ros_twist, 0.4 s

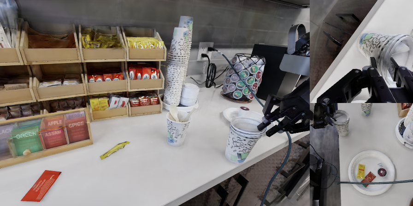R 412 65 136, 33 30 -89, 65 61 45, 26. Camera 229 517 381, 81 -39 -44, -42 -91 5

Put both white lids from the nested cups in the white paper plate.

twist: {linear: {x: 0.001, y: 0.000, z: 0.002}, angular: {x: 0.00, y: 0.00, z: 0.00}}
gripper: {position: 0.026}
